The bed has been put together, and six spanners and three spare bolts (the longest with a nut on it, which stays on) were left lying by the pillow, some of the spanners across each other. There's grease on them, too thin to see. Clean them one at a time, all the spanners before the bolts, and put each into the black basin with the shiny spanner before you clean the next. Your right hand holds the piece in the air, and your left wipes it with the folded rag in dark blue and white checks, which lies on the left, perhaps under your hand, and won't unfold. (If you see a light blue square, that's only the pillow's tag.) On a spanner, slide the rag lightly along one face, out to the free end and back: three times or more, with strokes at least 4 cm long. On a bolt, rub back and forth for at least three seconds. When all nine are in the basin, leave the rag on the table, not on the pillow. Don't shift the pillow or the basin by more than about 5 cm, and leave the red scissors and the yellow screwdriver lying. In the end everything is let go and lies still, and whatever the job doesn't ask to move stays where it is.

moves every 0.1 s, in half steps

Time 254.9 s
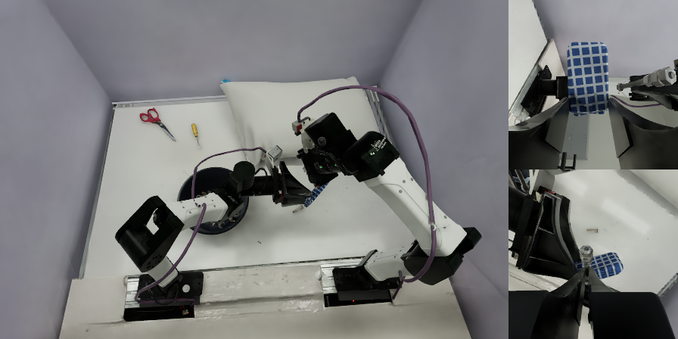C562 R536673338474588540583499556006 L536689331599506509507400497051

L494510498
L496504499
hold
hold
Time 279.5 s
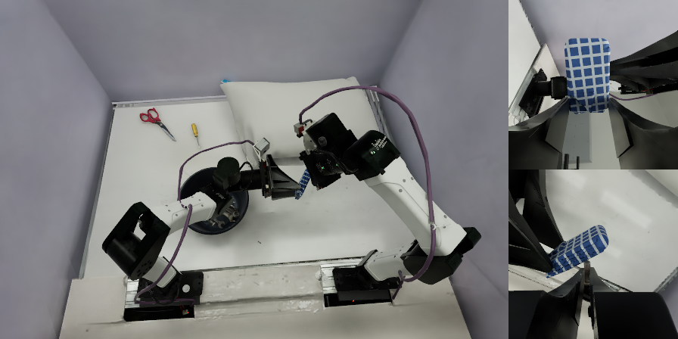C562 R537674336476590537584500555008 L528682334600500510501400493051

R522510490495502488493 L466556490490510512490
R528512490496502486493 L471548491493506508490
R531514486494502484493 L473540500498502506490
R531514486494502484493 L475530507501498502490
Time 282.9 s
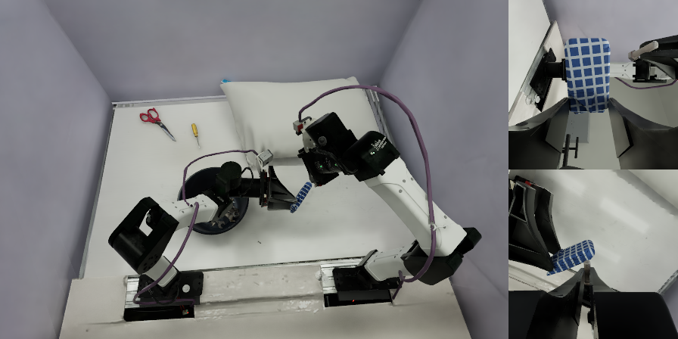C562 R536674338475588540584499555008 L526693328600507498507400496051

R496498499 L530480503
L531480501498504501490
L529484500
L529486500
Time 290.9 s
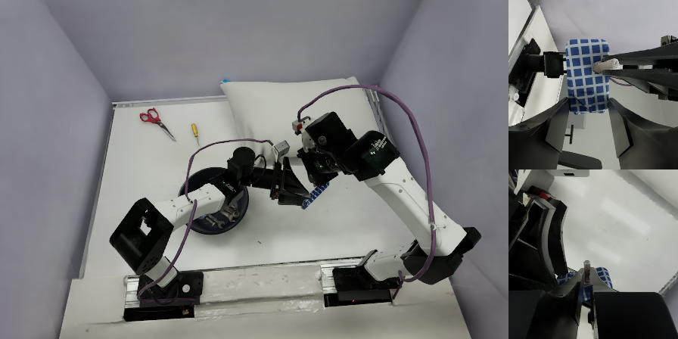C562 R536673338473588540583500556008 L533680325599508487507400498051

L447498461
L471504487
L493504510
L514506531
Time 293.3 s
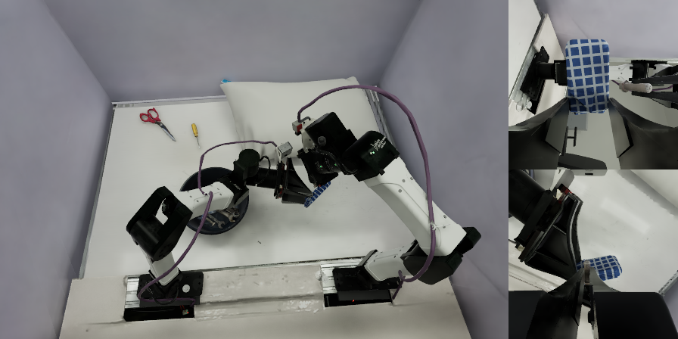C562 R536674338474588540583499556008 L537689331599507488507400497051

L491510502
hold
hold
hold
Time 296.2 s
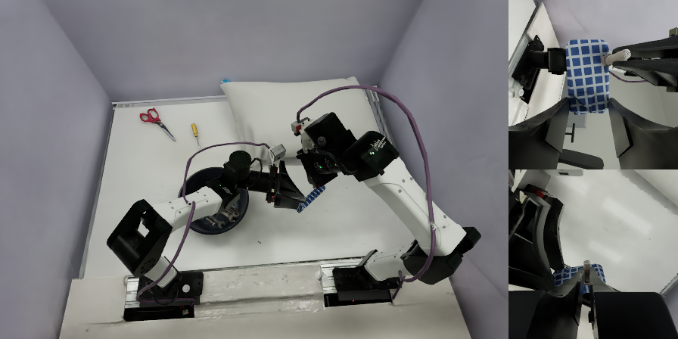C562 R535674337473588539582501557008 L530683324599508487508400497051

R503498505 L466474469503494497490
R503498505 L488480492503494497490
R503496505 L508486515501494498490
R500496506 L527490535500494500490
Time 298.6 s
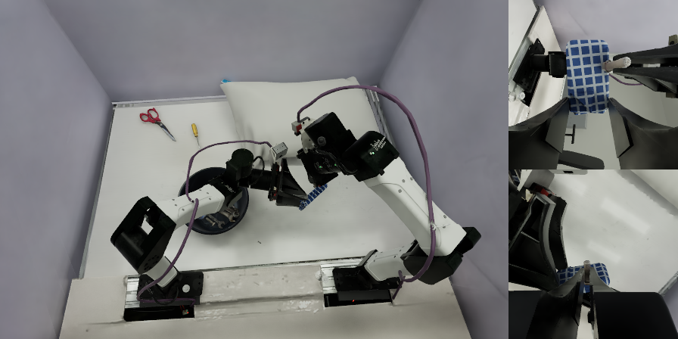C562 R536674338474588540583499556008 L533683327599508487508400497051

L542472548503496497490
L520474525501494496490
L499476502501494498490
L480476483501494498490
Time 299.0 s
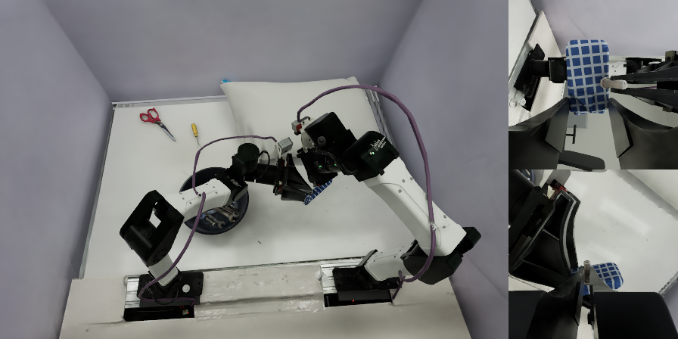C562 R535673338474588540583499556008 L536683330599508486508400497051

L469476470501494498490
L471492472501494496490
L480502483501494496490
L491514495501494496490
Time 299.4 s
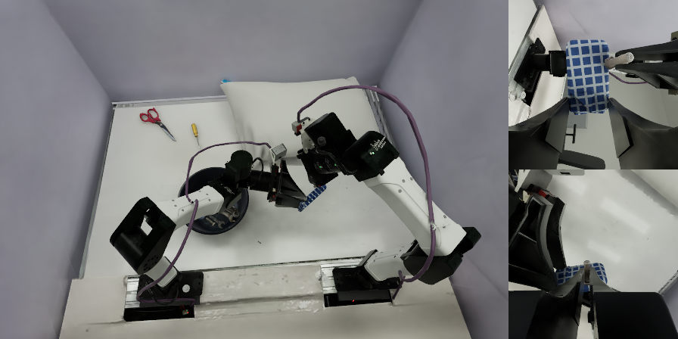C562 R536674338474588540583499556008 L532684326599508487508400497051

L498512501501494498490
L502508507501494496490
L505508510501494496490
L505514512
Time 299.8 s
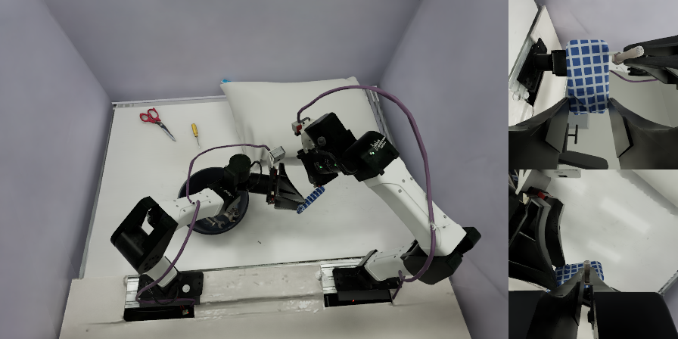C562 R536674338474588539583499556008 L531686325599507487506400495051

L507518512
L507516512
L507514512
L505508510
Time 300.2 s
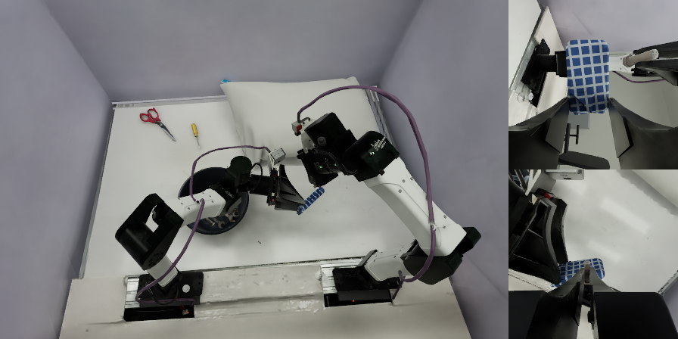C562 R536674338474588539583499556008 L531689325599507487506400495051

L503504509
L503500509
L503498509
L503500509496496501490
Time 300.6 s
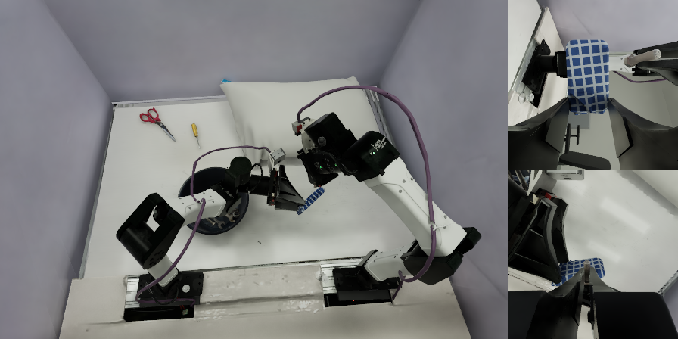C562 R536674338474588540583499556008 L532690326599506487506400495051

L503500509496494501490
L502500507496496501490
L502498507
L501498504
hold
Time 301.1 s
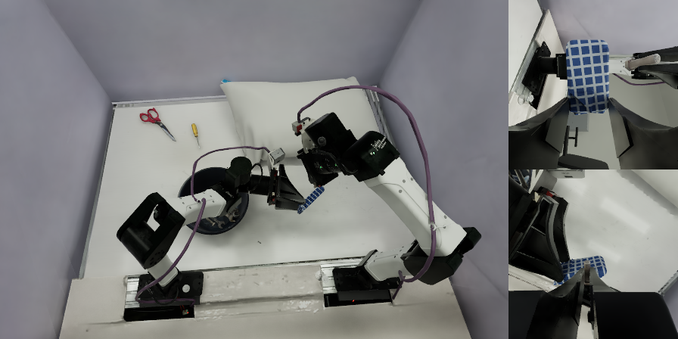C562 R536674338474588540583499556008 L532690327599506489506400496051

hold
hold
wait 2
L474504509
L446510519
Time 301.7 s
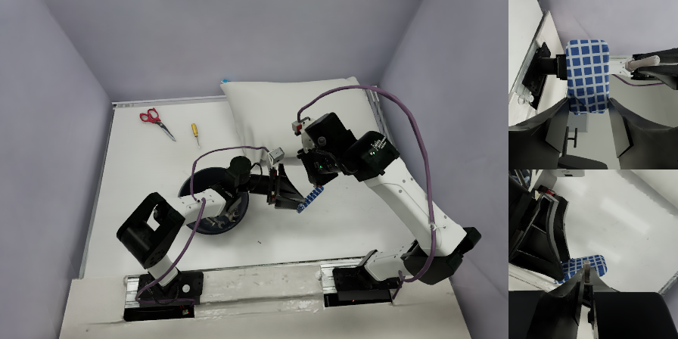C562 R536673338474588540583499556008 L531690328599507490506400497051

R485504500 L421516526504498507490
R473510498500496500493 L409516518509500513490
R461516497 L408508508516502517490
R466516500 L431500492515506513490
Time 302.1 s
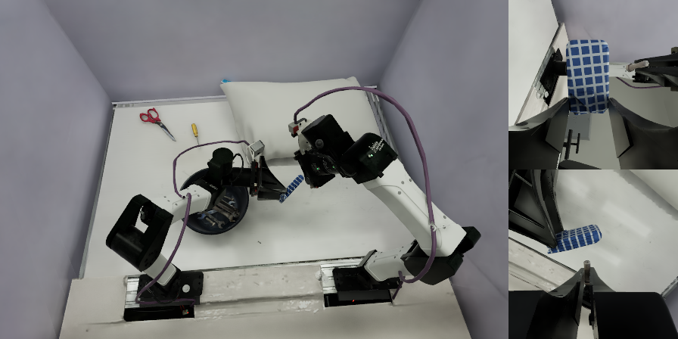C562 R532673337471587540581500558008 L518692336599512498512401495051

R456528501497496497493 L431508492513506519490
R443538502495496494493 L428518495511506524490
R429544501496492493493 L415518506514502529490
R439540502496494493493 L430500502515504521490
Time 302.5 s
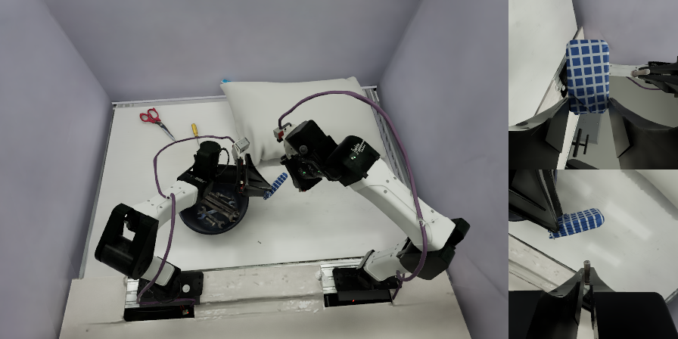C562 R524677335470588537578500563008 L506696341597524503524403492051

R438538504497496495493 L430496498516506522490
R434534503499496496493 L426500495516506524490
R422536502501494496493 L416502502515504526490
R431530500 L430496498515504519490
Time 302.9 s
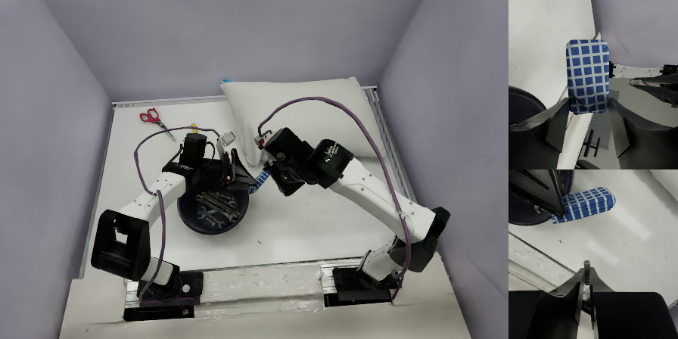C562 R516681334470589535575500566008 L496697345594534508534407487051

R430528504501496498493 L431496494515504521490
R430526504501496498493 L428500495516504524490
R419528505502494499493 L417496506517500526490
R434528503 L432496504515502521490
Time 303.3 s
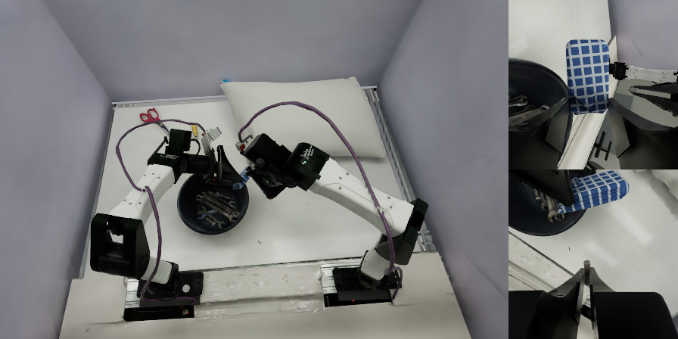C562 R505685334468589533572500570008 L485698348589543514545412482051

R434532499501494498493 L432502503512502522490
R431530500501494498493 L432508503511502526490
R420530503501492498493 L419510511512500529490
R432530503501494498493 L435506508510500524490
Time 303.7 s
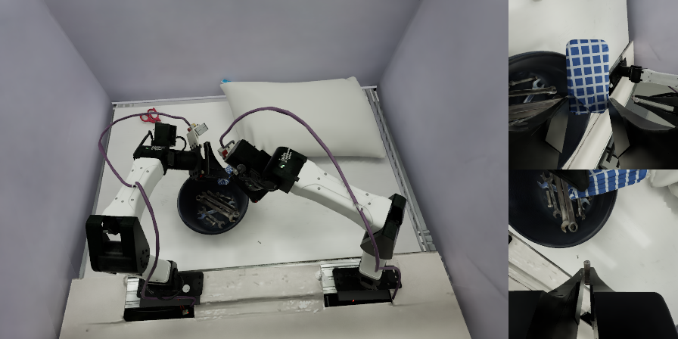C562 R493689333467589531567500574008 L472698353582553522557421477051

R432536496499494496493 L434508505510500524490
R432534496499494496493 L431508506510500524490
R420532497499492496493 L420506516511498526490
R439534496499494496493 L436502512510500522490
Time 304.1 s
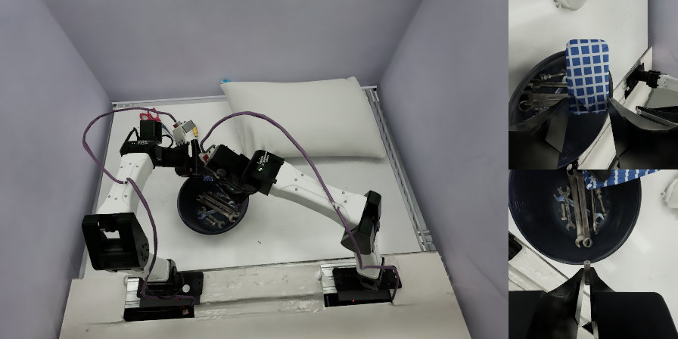C562 R481693332464589529564500577008 L460700357574561529567430476051

R446544492498492491493 L436504510510502522490
R448548491497492491493 L434504509510502524490
R431548492498490493493 L421504518513498527490
R448548491497492491493 L438502513510500522490
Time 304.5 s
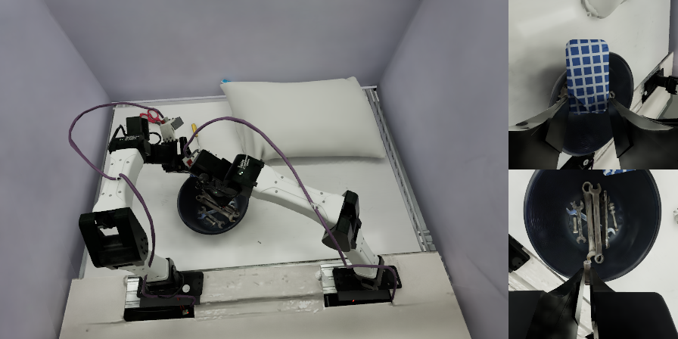C562 R470697332462588528561501579008 L449701362565567536576440475051

R460562486497490489493 L438502513510500522490
R467570486497488489493 L435502516510500522490
R460574488498486491493 L420502522513496525490
R461566492497488495493 L437500516510498522490
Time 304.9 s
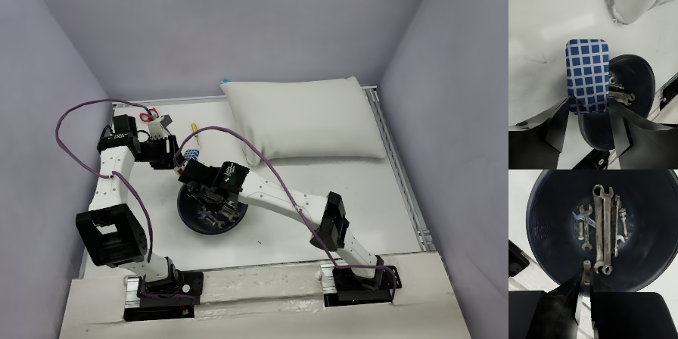C562 R465706330465590526557499582008 L437703365555572542583450476051

R462570493497490495493 L438504519512500522490
R468568495499492498493 L436508525515500526490
R470572497 L421512533517498528490
R476568495499496498493 L436508527516498524490
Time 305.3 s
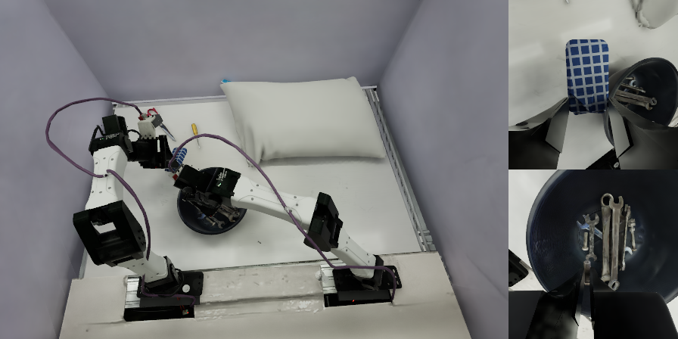C562 R461712330463590525556500583008 L429705368546575547589460477051

R486578492498496493493 L437518529516498524490
R490580493496496493493 L439524530517498526490
R494584492496496493493 L430538531519496529490
R496570493498498493493 L446540519510498522490
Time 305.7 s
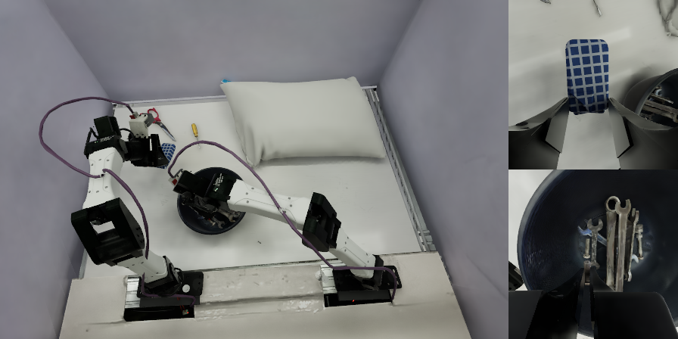C562 R459719330463590525555500583008 L418708373535576555594473478051

R498566493498498493493 L451552518510498522490
R498560493497498495493 L452558521511498524490
R498558493497498495493 L455562518513498525490
R502552492498498493493 L455570518515496527490
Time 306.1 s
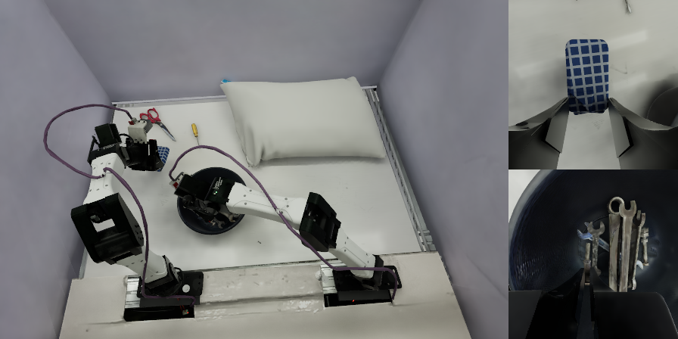C562 R458724330463590525555500583008 L410718375524577560597485481051

R502542492498498493493 L456570522517496528490
R502538492496498493493 L466554521516496524490
R507538492497498491493 L471548520515498521490
R507538490497498491493 L475538520514500517490
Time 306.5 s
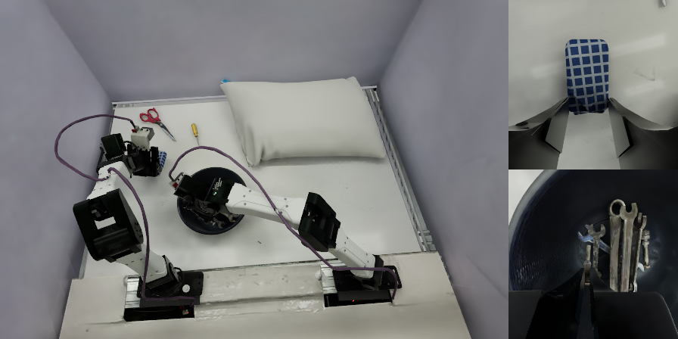C562 R458725330463589525555500583008 L406727376514575564599495484051

R507536492497498491493 L478536516512500514490
R507530492496498493493 L486528511507502511490
R508522494498498493493 L490524505504502507490
R507512496 L494520505503504505490
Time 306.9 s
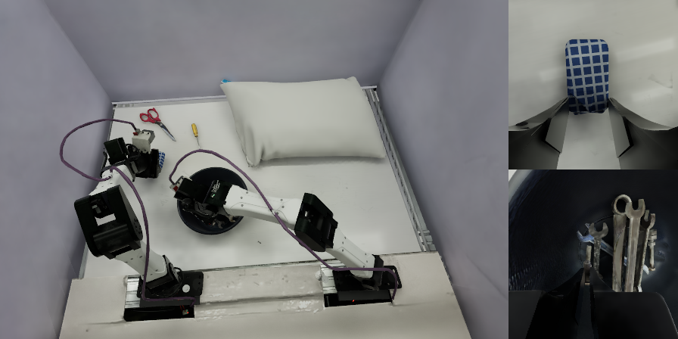C562 R458729329465591524555499584008 L403731378510573567599500485051

R505502497 L498522501
R503500497 L499528498
L499524496
L501522496
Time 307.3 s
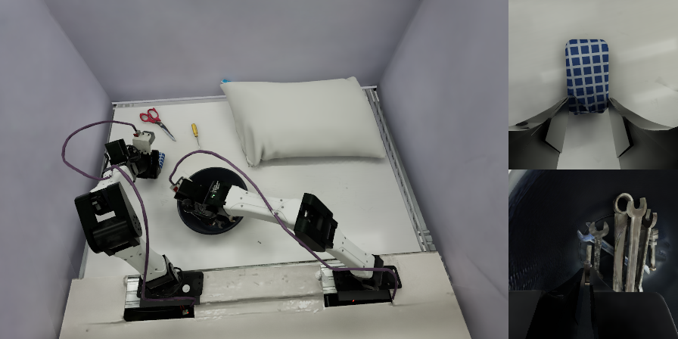C562 R458729329465591524554499584008 L402734379510573567599501485051

L501522496
L502522494
R502498501500500500514 L504518495499504502535
R502498501500500500512 L504512493500504500535
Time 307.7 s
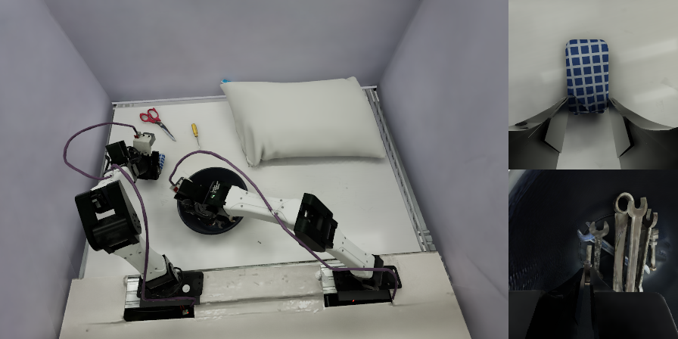C562 R458729329466591523554499584013 L402736379509573568599501485067

R502498501500500500510 L504508495500504500532
R502496501 L506508493
R500496500 L507508492
R500496500 L509508492
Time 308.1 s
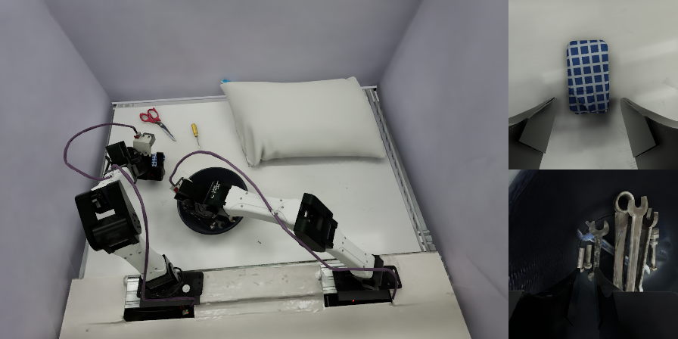C562 R459730329466591523554499584019 L402737379509573568599502485084

R499494502 L506506493
R500496500 L505502497
R500496500 L505500497
R500496500 L504500499
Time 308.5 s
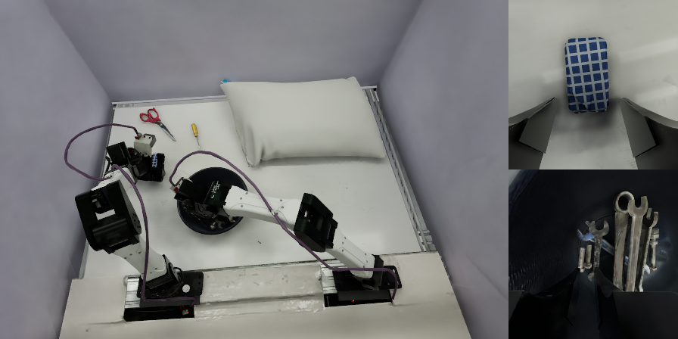C562 R459730329466591523554499584019 L402737379509573568599502484084

R500496500 L504500499
R499496502 L504500499
R500496500
R500496500
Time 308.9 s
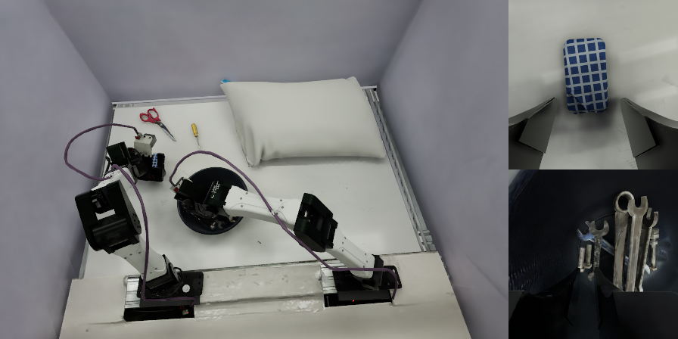C562 R459730329466591523554499584019 L402737379510573568599502484084

R500496500
R500496500
R499496502
R500496500
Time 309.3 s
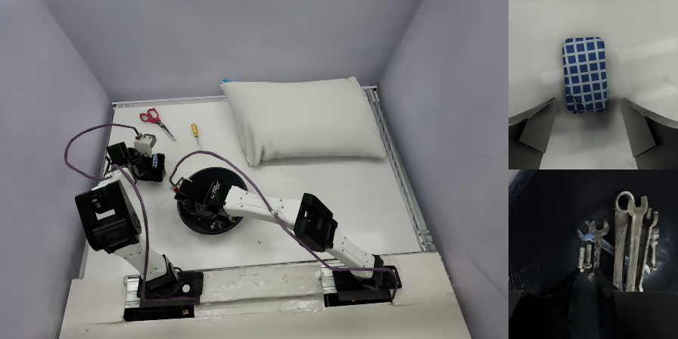C562 R459730329466591523554499584019 L402737378510573567599501483084

R500496500
R500496500
R503472497 L500480500
R507450496 L500462500
R513412491499500502540 L499432502
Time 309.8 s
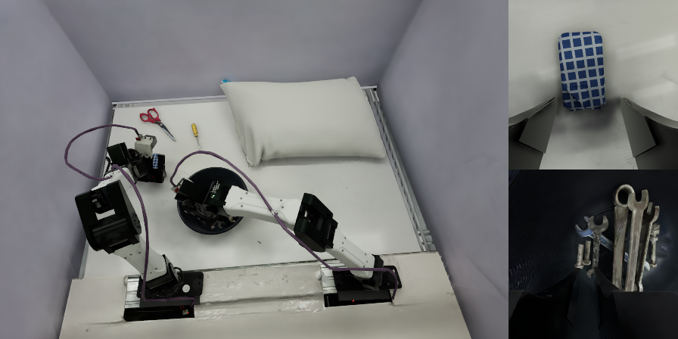C562 R460729328468592522554498584025 L403738377512575565599499483084

R512372493500500506540 L495396509
R513344491504500514540 L492364519509500505500
R521338487507500519527 L493352517511500505500
R525360487507500517522 L498374508507500504500
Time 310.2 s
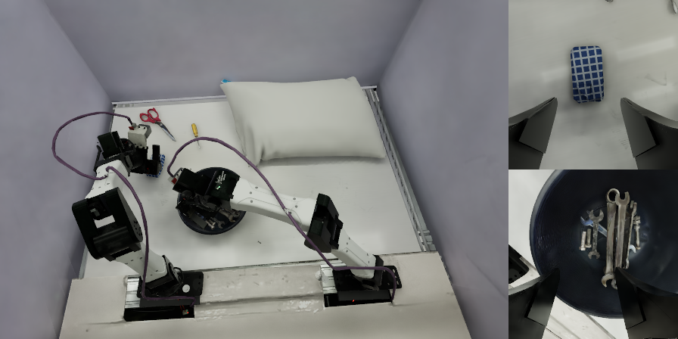C562 R462710327463590524554500584079 L402723379511574567599501483084

R521382487506500516510 L503400497
R509428492505502512500 L504436493
R503464497502502507500 L504456495
R501486498 L502466499
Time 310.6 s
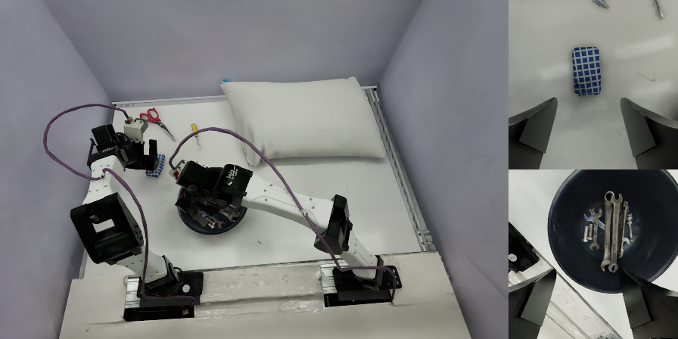C562 R464698326458587526554501584084 L402717378511575565599500484084

R498492499 L501464504506500502500
R498492499 L497460510509500505500
R498492499 L497460511509500505500
R498492499 L496462513511500505500
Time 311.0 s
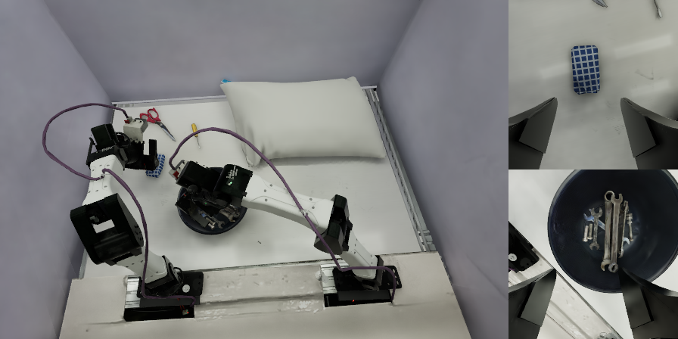C562 R464699326458587525554501584084 L402715378511575565599499484084

R498492499 L499470510507500504500
R498492501 L501486504
R498492501
R499494502 L500508500
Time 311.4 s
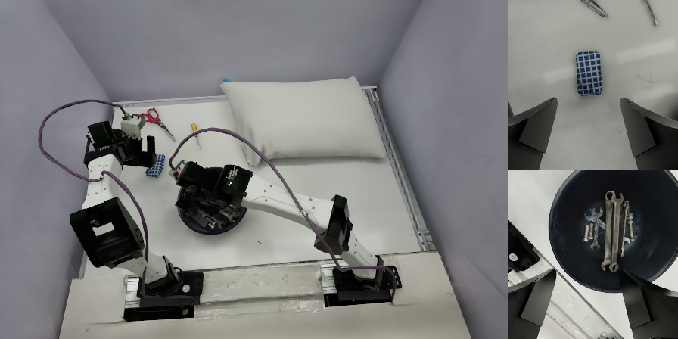C562 R464698326458587525554501584084 L402711379510573568599502484084

R499494502 L499508498
R499494504 L499508498
R497498503 L499508498
L501508498
